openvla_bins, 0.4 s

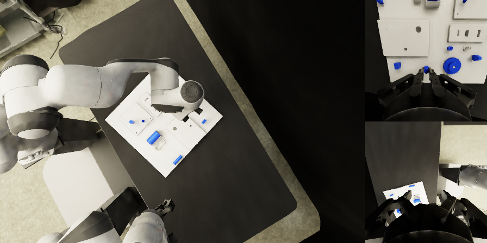R -92 295 848, 1 4 100, -85 53 -1, 85. L 30 -75 1120, 1 5 100, -73 -68 4, 15. Camera 1176, 0 -5 -100

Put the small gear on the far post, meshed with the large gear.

128 128 128 128 128 128 255 111 89 122 117 138 128 0
